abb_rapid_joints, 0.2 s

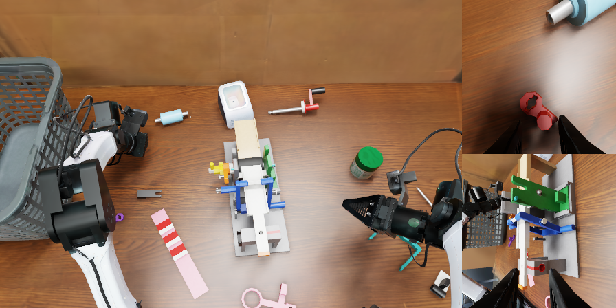R joints -30 73 49 -65 -63 -16, 249 -220 200, 47 75 -46, 3 -54 -84, 27. L joints 12 130 91 -24 12 23, 525 314 24, 48 -12 -87, -26 -97 -1, 30. Camera 20 36 866, 48 0 -88, -2 -100 -1
T_ROB_R: MoveAbsJ [-30.3,73.0,49.4,-64.8,-63.2,-16.4], vmax, fine, tool0;
T_ROB_R: g_MoveTo 26.5;
T_ROB_L: MoveAbsJ [11.9,130.0,90.8,-24.0,12.1,22.9], vmax, fine, tool0;
T_ROB_L: g_MoveTo 29.6;

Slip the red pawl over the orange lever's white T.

T_ROB_R: g_MoveTo 26.8;
T_ROB_L: MoveAbsJ [11.6,130.0,91.1,-23.8,12.1,22.6], vmax, fine, tool0;
T_ROB_L: g_MoveTo 29.9;
